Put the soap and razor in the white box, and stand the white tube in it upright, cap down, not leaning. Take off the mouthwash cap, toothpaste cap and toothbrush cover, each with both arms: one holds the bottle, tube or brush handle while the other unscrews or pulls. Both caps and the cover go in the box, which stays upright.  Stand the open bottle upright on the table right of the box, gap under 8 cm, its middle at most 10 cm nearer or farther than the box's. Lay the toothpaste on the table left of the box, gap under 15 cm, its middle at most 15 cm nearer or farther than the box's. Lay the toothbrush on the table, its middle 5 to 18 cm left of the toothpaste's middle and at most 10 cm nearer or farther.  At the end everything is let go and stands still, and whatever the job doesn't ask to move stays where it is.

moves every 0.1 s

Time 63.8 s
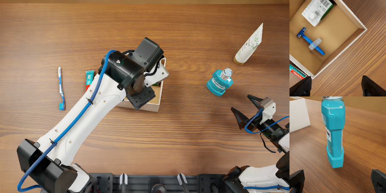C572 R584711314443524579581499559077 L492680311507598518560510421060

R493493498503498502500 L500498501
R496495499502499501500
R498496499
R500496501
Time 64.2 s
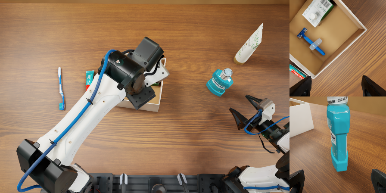C572 R582710314442522578580501560077 L492679311507598518560511421060

R501497501
hold
hold
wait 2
R495505501499499501500
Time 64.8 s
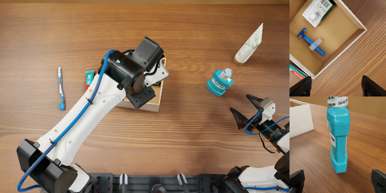C572 R582709314442521578580498560077 L492679311507598518560511421060

R489509502498498502500
R483512508496498504500
R481516514494499506500
R478520520490501509500
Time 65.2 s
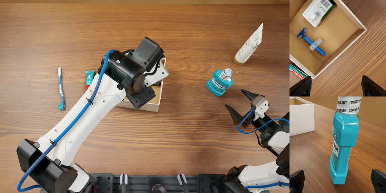C572 R577709319438518576575486564077 L492679311507598518560511421060

R477525523486504511500
R479525528485506511500
R484525532485507510500
R492521531488508507500
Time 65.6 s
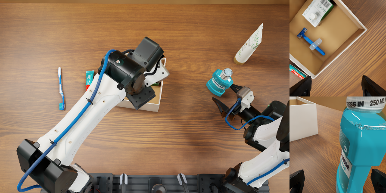C572 R567714326435518574574494567077 L492679311507598518560511421060

R499515531492509504500
R505510523495509502500
R507509515496508501500
R509508510497507500500
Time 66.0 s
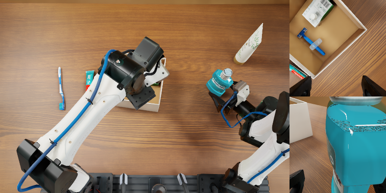C572 R566715331437519575577498564077 L492679311507598518560511421060

R508507509498505500500
R507507508498504500500
R507506508498504499500
R505504506499503499500
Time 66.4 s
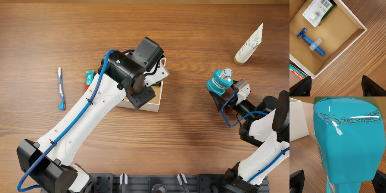C572 R567716332439520577578499562077 L492679311507598518560511421060

R504503504
R502502502
hold
hold
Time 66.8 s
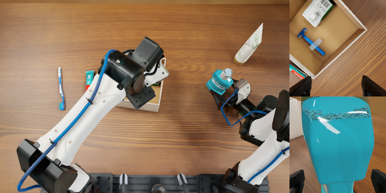C572 R568717333441521578579499561077 L492679311507598518560511421060

hold
hold
R500500500500500500460
R500500500500500500460
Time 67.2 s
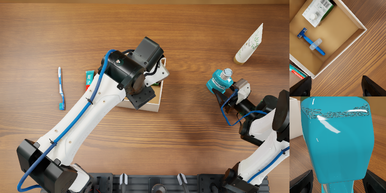C572 R568717333441521578579499561047 L492679311507598518560511420060

R500500500500500500464
R500500500500500500483
R500500500501500500489
R500500500500500500490
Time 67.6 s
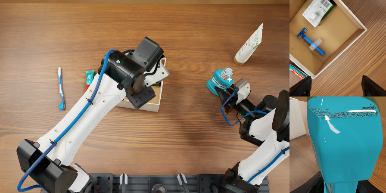C572 R568717333440521577579499561031 L492679311507598518560511420060

R500500500500500500490
R501480502504500498490 L508491499504504497500
R501460503507499497490 L516482497509509494500
R502453505510496495490 L525470499514514492500
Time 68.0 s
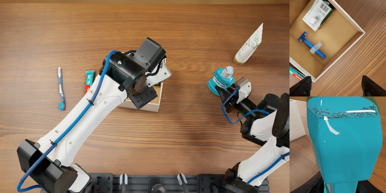C572 R568714333441523578580502560031 L495678311510597521556512418060

R501450507514492492490 L529460499516518491500
R491459498514486491490 L534457498517522492500
R480461489515481489490 L538458496516525493500
R468460480517475488490 L541468491512527498500
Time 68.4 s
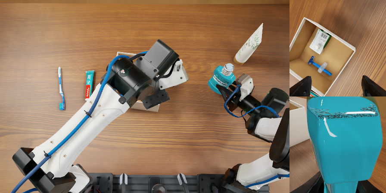C572 R566709331436528572575501566031 L506667311523592532538522410060

R461458477519472487490 L544476490508528502500
R457456478523470487490 L543486488505528505500
R458456480525469488490 L540493487504528507500
R459456482525469489490 L533495488502526507500
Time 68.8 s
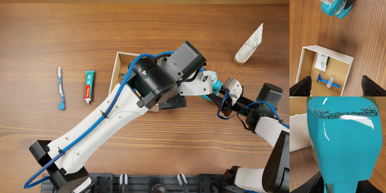C572 R553705322423535554555494583031 L520661307528591529510528404060

R459456483525469490490 L528496489500524508500
R461456484526470491490 L521500493499520507500
R464457486525472493490 L518504495499517505500
R470472485518477495490 L510509497498512503500
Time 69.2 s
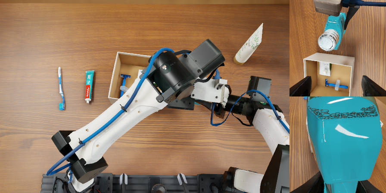C572 R541700315415541533528484595031 L525661306524594524490527404060

R475485484511481497490 L505514498498508502500
R484488490509488500490 L503512497498505501500
R491484499510492503490 L501511496497503501500
R494481504509495505490 L500507496497502501500
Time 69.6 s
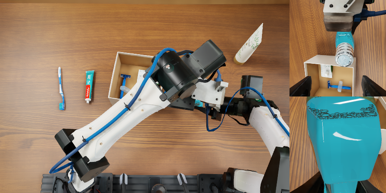C572 R537701311415546524517480597031 L526663307524594523485527405060

R494480504508496506490 L501506496497502500500
R493480503507496507490 L501506496
R493480503506496507490 L501506495
R493480502506497507490 L501506496
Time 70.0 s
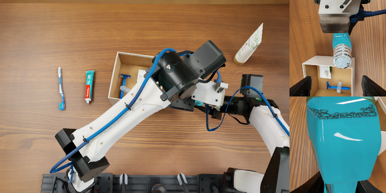C572 R537700312415546525516477596031 L526664306524595521483526405060

R494483501504497507490 L501503497
R495487498503498506490
R497489499502499505490
R498493499502499503490
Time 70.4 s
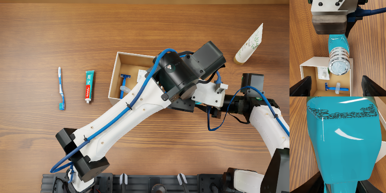C572 R536697312412541524515476596031 L526665305524595520483524405060

R499497500
hold
hold
hold
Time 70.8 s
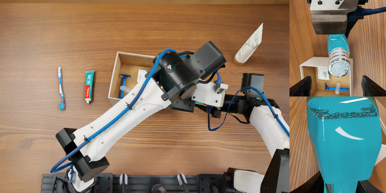C572 R536696312411539524515475596031 L526665306524595520483524404060

hold
L502511498501500502500
L505523496501500503500
L505524500501499503500
L505516504502498501500
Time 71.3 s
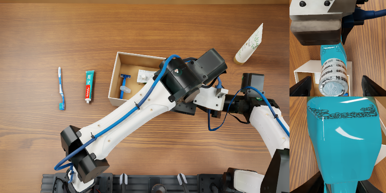C572 R536696312411539524515475596031 L529673306522596519481524405060

L502505506503497499500
L499501503502497500500
L497498501
L498496502
